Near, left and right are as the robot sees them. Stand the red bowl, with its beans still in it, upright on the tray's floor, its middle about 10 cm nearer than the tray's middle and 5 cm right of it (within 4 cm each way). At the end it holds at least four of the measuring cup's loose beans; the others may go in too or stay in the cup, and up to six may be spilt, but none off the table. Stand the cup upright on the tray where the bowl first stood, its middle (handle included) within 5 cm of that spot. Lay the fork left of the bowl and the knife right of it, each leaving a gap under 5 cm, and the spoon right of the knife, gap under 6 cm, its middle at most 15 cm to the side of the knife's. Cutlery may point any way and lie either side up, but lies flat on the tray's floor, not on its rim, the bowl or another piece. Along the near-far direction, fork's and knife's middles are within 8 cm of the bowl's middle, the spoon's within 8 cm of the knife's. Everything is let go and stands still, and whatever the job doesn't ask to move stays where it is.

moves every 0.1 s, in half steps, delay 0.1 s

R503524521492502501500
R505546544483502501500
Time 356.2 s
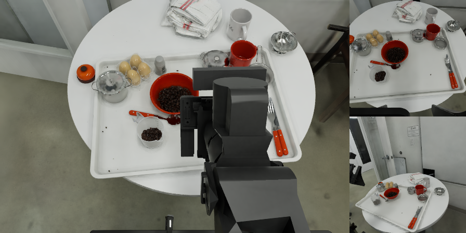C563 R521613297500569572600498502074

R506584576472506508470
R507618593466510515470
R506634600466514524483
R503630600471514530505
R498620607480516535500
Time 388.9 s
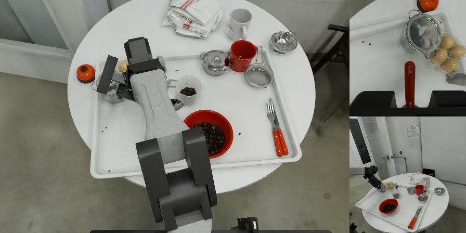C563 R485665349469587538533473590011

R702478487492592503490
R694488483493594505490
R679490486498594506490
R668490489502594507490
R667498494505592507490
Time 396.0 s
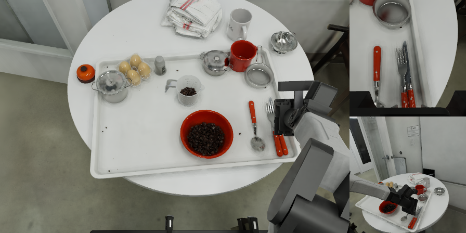C563 R585682331512582555599488496039

R498512493
R498510493
R498508496
R498508496
R498508496
R498508496
R498508496
R498508496
R498508496
R500506497
R500504497
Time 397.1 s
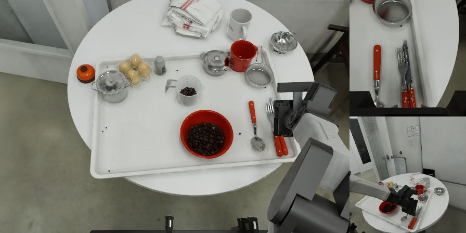C563 R585683331511583555599489497039

hold
hold
hold
R498502527503498500500
R493506554505494497500
R491510587512492495500
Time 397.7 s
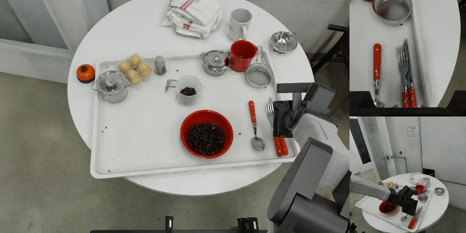C563 R585685333511583555599489497039

R486504607517490493500
R488498614519490490500
R493494618522490490500
R499494602519492490500
R502498589517494493500
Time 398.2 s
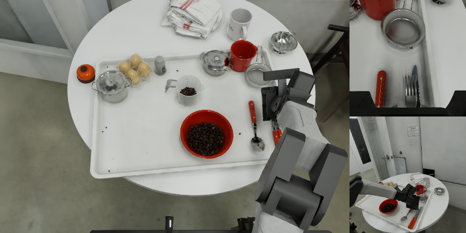C563 R581690352509578562599485504039

R503508558510498495500
R504516535
R501520514
R503520508
R506512508500500500500
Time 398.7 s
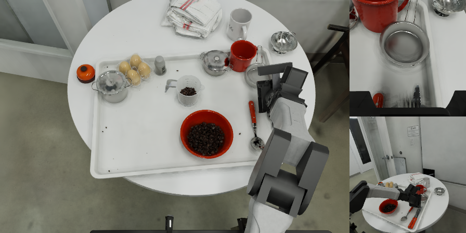C563 R581696358509576564598483505039

R509502511
R511498509
R507498504
R507498504
R506498505
R506498505
R506498505
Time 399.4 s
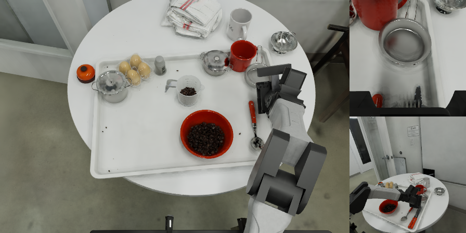C563 R581696359509576565598483505039

R505498504
hold
hold
R502498501500500500461
R502500501500500500461
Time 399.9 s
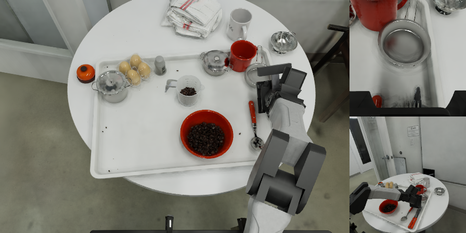C563 R582696360509575565598483505026

R499498502500500500475
R500496500500500500482
R500496500500500500482
R501498498500500500482
R501474508504500498490
R500452516508498497490
R498422524512498495490
R498392533517498493490
R494350532521502491490
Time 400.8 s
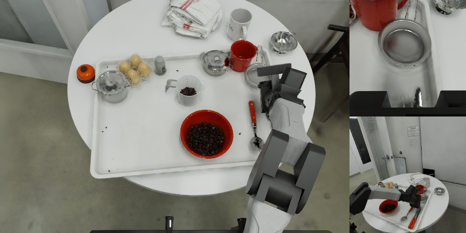C563 R582696360509575565598483506019

R484308531525504490490
R455288525526506491490
R430290519525508493490
R390340508520506496490
R359394497511506499490
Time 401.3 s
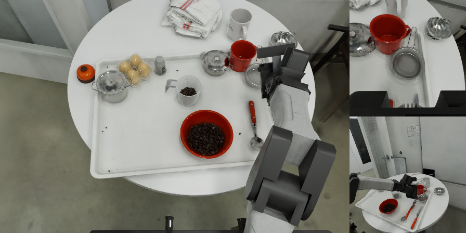C563 R571669363510569572598480505019

R342440487506506502490
R337460483505506504490
R344456484509508502490
R354438488514510502490
R358422496523510501490
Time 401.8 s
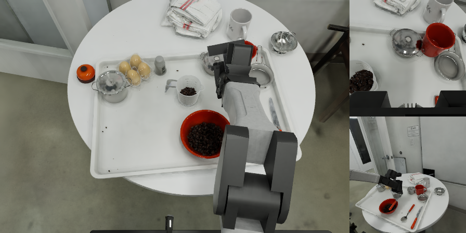C563 R535671357504575566598484512019

R357414500527510502490
R357418500529510504490
R357426500527508505490
R375448498523510507490
R393464498519510506490
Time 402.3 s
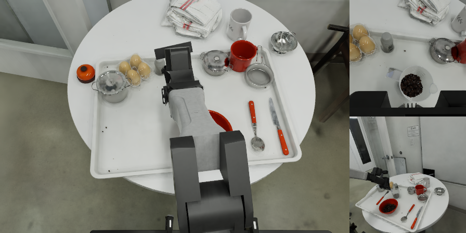C563 R502667354500571570598485515019

R439514500511518502490
R473562503504524501490
R508602509498528499490
R532628509493528496490
R533602510495524496490
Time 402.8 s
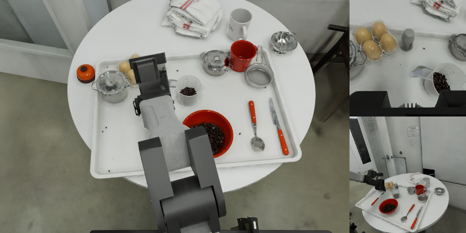C563 R493682351505575566598485510019

R530562521503518497490
R525520535510516501490
R521504540513514500490
R520502535513512500490
R519508527510510498490
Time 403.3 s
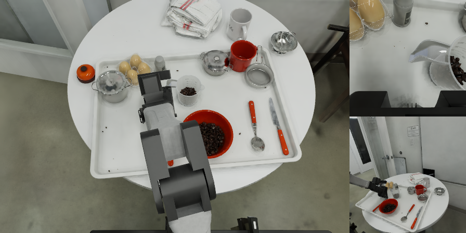C563 R495695351509578562599484506019

R519504521508510499490
R521496521508510499490
R521492518508508499490
R520492517508508499490
R520492517508508499490
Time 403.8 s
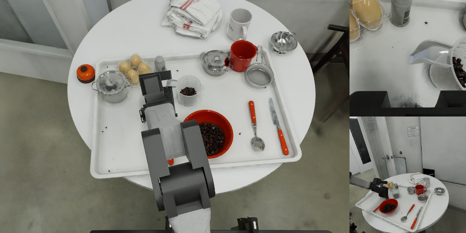C563 R496697352509578562599484506019

R520492517508508499490
R520492517508508499490
R520492517508508499490
R518492516508508499490
R512492513508506499490
R499494507
R492498501
R491502495
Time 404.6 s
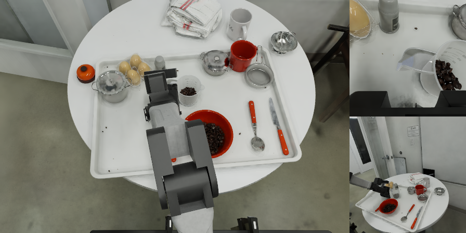C563 R499695355512575565599483500019

R494504492
R495504490
R495504490
R495504490
R495502493
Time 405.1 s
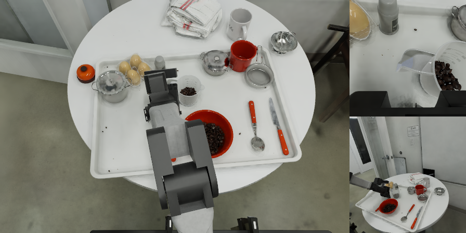C563 R500696355512575565599483500019

R495500496
R497498497
hold
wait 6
R500496500500500500514
R500496500500500500513
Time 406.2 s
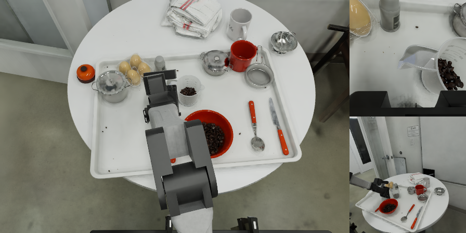C563 R499696354512575565599483501019

R500496500500500500513
R499496502
R496496502
R496496502
R496496502
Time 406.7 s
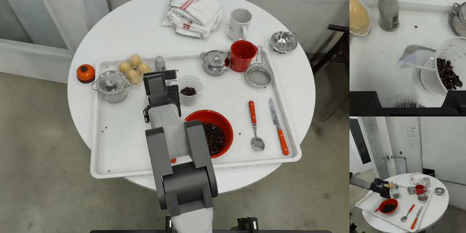C563 R499696354513575565598483500032

R496496502
R492470506503498503500
R487442509507498504500
R477408509510494504500
R468376509514490502500
R464352511517484502500
R464344508514478499500
R500372494505480494500
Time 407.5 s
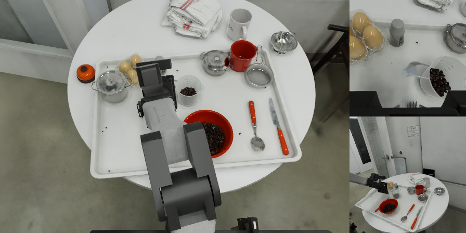C563 R494676356508570571599484504032

R534404482498482490500
R590458464483488486500
R635500451469494481500
R672528445460498479500
R683538441456498480500
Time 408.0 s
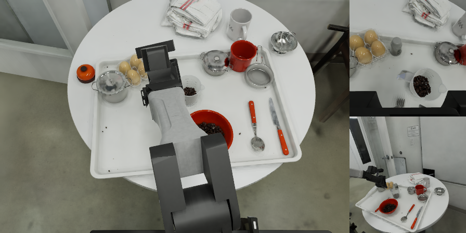C563 R507665352508574567597479511032

R673536438458494485500
R659532439459492489500
R650530442463490494500
R651528448464492495500
R654530456469494499500
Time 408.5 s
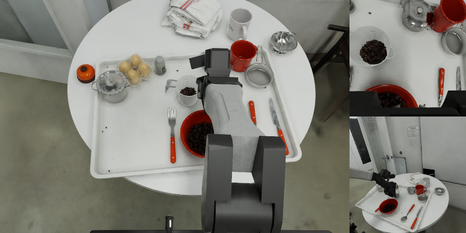C563 R541670340515587547596476514032

R654542456469496502500
R654556448469498505500
R652560441471502506500
R638558445478504507500
R626552453485508505500
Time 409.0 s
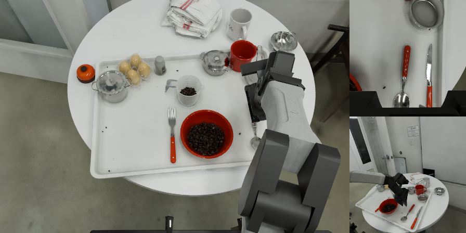C563 R573674332516593534597480510032

R591558468488506505500
R564568481490504505500
R532558491493500505500
R511546494493498505500
R506528500
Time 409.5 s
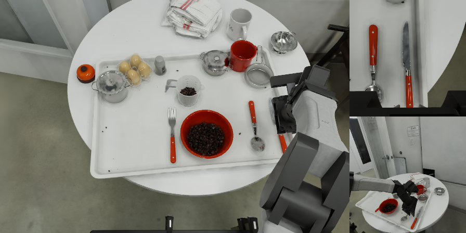C563 R586682327515594529598482505032

R507520504
R507520504
R506522502
R503522497
R501516496
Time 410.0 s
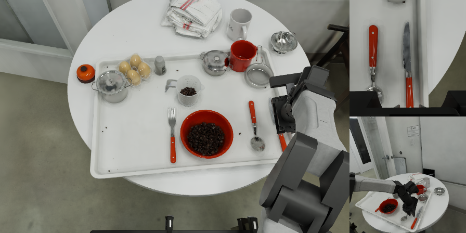C563 R586684328515595529598483506032

R501504498
R503496503
R505494504
R503496503
hold
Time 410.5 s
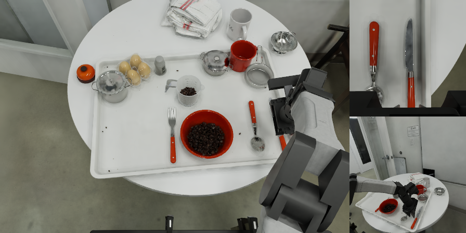C563 R586684327514595528598483507032

hold
R503512518503498497500
R502526534504496498500
R503538539504496498500
R501548533501496498500
R500546518
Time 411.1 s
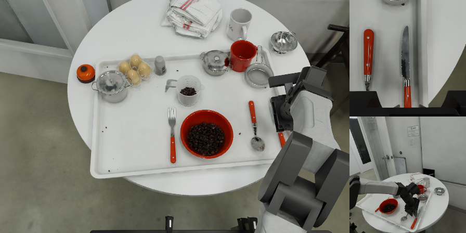C563 R588688332515594530598482507032

R502542510
R502534507498498499500
R503528508
R504522511501500498500
R502518507
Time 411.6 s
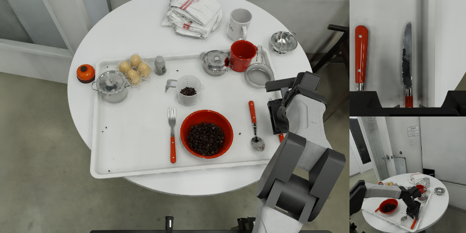C563 R588695333514595529598483509032

R502512507
R500508506
R499506507
R499506507
R500506506
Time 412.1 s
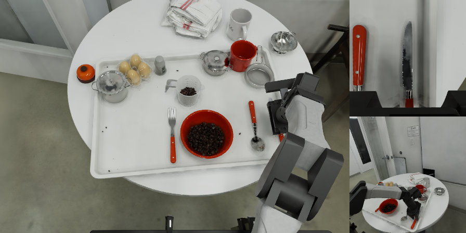C563 R588696333514595529598483509032

R500506506
R500506506
R500502506
R503500505
R503498505
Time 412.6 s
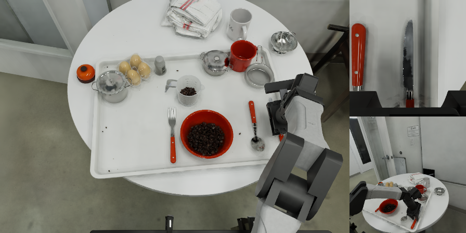C563 R588697333514595528598483509032

R503498505
R503498505
R503498505
R503498505
R503498505
R503498505
R500498506
R500498506
R500498506
R500498506
R500498506
R500498506
R502498504
R494502489
R490504481490500505500
R490504481490500505500
R490504481490500505500
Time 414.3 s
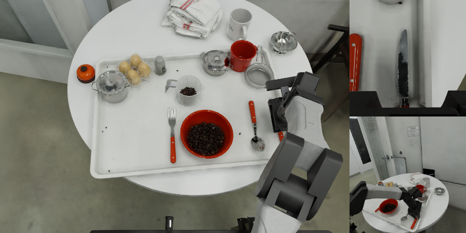C563 R590696336516593533598481508032

R492504482492500503500
R494502489495500503500
R497502495
hold
hold
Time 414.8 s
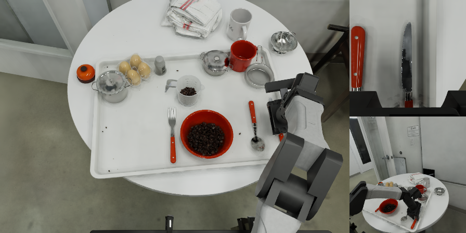C563 R589696333514595529598483508032

hold
hold
hold
hold
hold
hold
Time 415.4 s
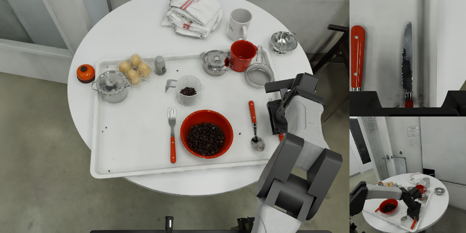C563 R589697333514595529598483509032

hold
R502498501501500498469
R502498501501500498469
R502498501500500500482
R500498500500500500490
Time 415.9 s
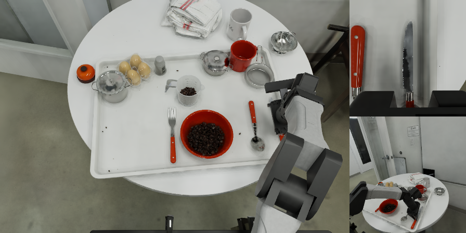C563 R589697333514595529598483509011

R502498501500500500490
R500500500500500500490
R496474510504498498490
R493450523508498497490
R479416521514498502490
R466384518518498507490
R422366501518500528490
R386360494520500547490
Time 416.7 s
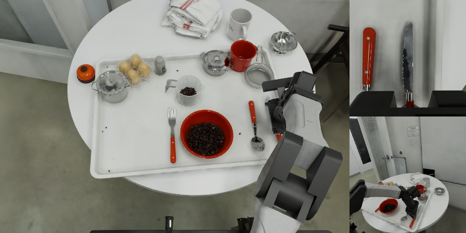C563 R584691333510595531599487509011

R356412484510500562490
R335472474499500571490
R355534472487498560490
R377568465480498551490
R417570473481498534490
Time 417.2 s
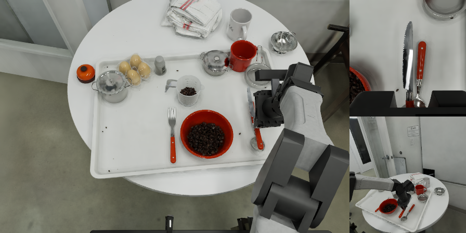C563 R560684333480592534598518510011

R444572476482498524490
R465552483487500515490
R479528497493500508490
R485506505
R489496509
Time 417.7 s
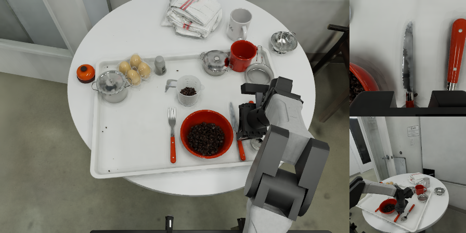C563 R553697329471593525596527509011

R493494505
R495494503
R496496502
R494496500
R494496500
R496498499
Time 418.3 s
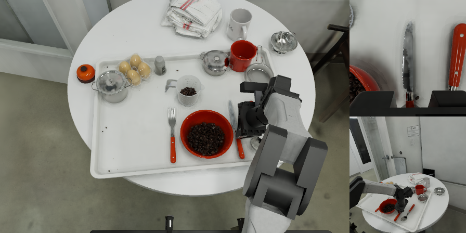C563 R553696330471592525596528509011

hold
hold
hold
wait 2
R500500500500500500514
R500500500500500500513
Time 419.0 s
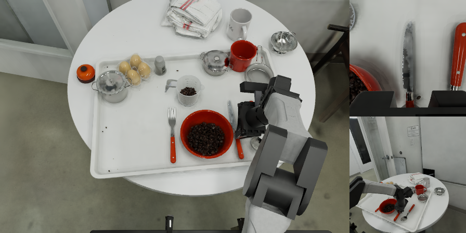C563 R552696329470592525595529509011

R500500500500500500513
hold
hold
hold
hold
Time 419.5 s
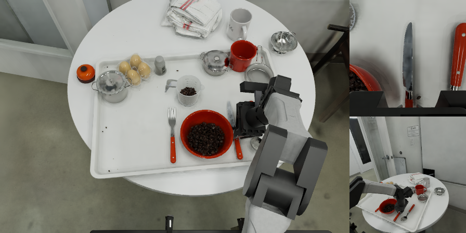C563 R552696330470592525595529509023

R507474504504500498500
R516448509508502497500
R526420507511508494500
R536390507513512488500
R513358488508520478500
R495344469501526469500
R465352443493530462540
